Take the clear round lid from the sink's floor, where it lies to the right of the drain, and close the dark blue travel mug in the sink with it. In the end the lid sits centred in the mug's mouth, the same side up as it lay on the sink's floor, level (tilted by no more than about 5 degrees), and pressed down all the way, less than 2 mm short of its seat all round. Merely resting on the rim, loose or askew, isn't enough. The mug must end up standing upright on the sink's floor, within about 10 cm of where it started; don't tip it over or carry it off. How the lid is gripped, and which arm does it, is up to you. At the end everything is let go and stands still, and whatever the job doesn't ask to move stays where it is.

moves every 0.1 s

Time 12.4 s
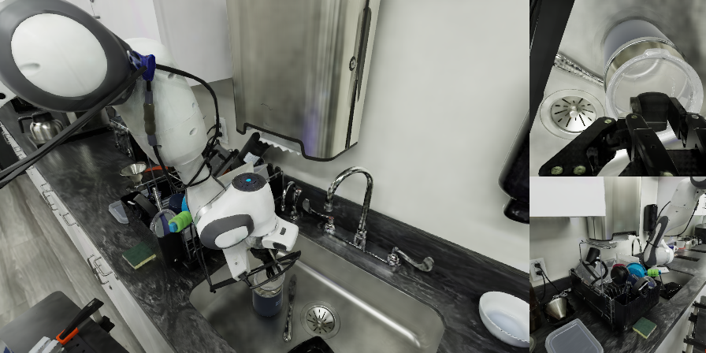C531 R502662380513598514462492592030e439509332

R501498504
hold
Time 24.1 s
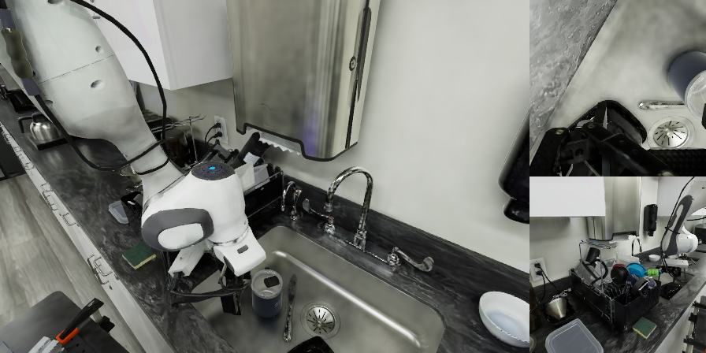C531 R485645349508600502518496598087e417490320

R501500502
hold
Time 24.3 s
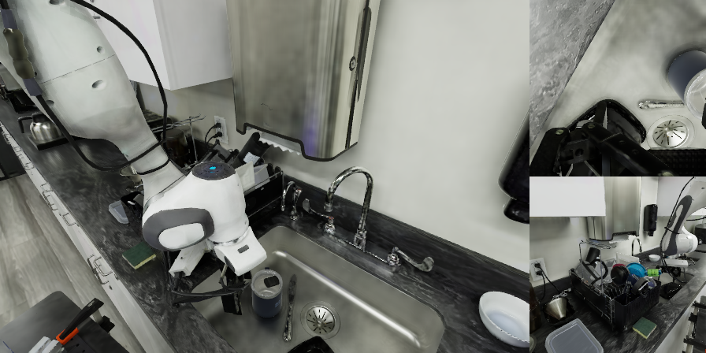C531 R485645350508600503518496598087e417490320

hold
hold
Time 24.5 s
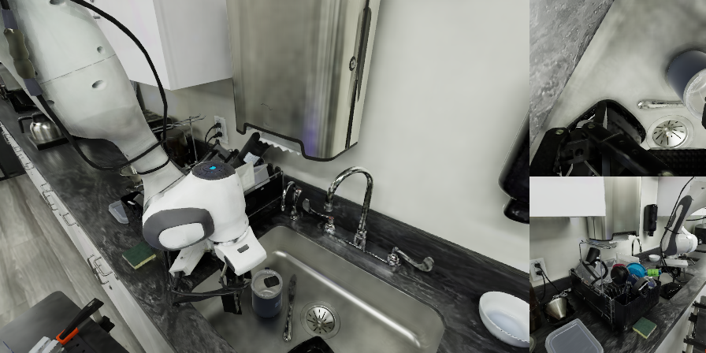C531 R485645350508600503518496598087e417490320

hold
hold
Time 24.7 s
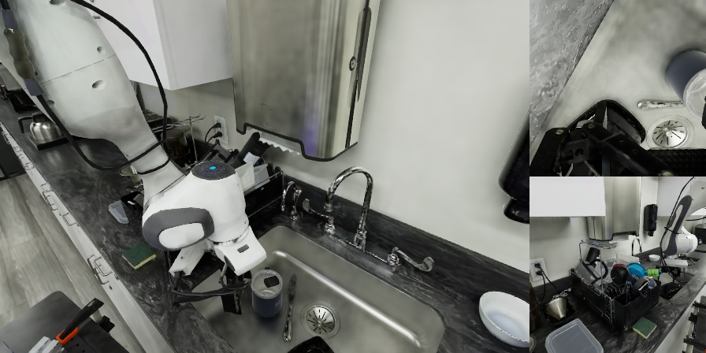C531 R485645350508600503518496598087e417490320

hold
hold
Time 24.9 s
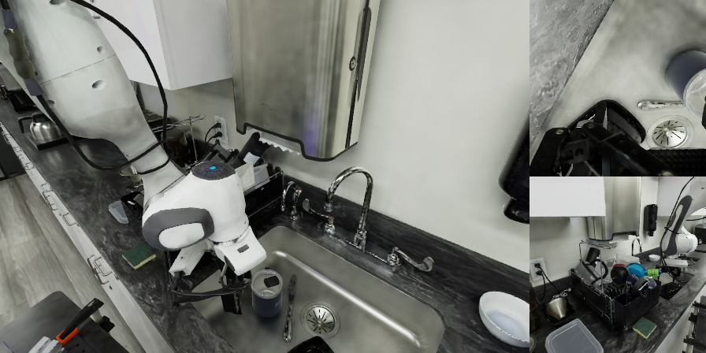C531 R485645350508600503518496598087e417490320

hold
hold
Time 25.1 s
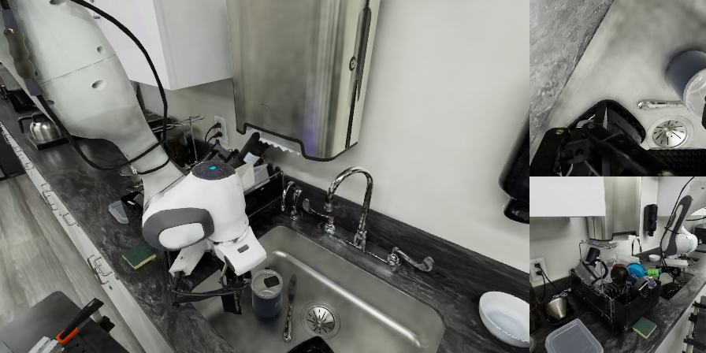C531 R485645350508600503518496598087e417490320

hold
hold
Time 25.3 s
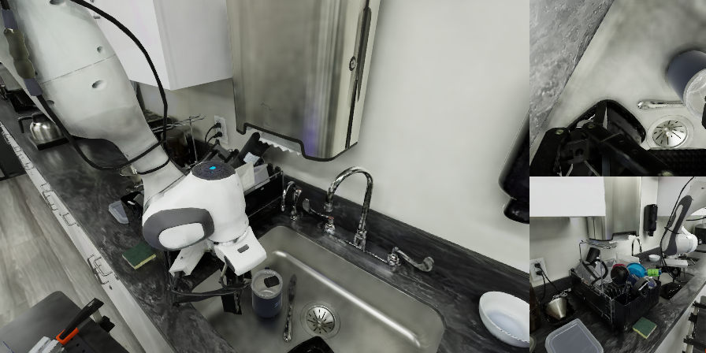C531 R485645350508600503518496598087e417490320

hold
hold
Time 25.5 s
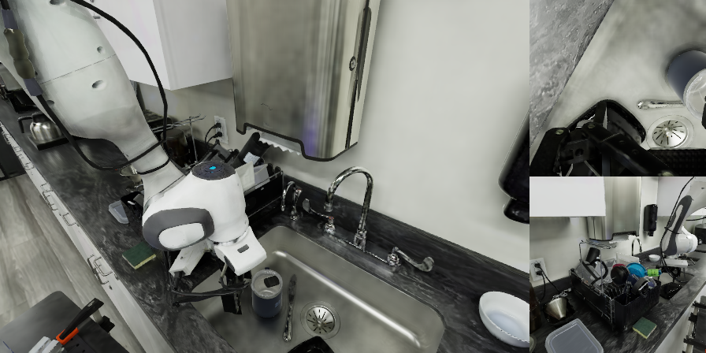C531 R485645350508600503518496598087e417490320

done
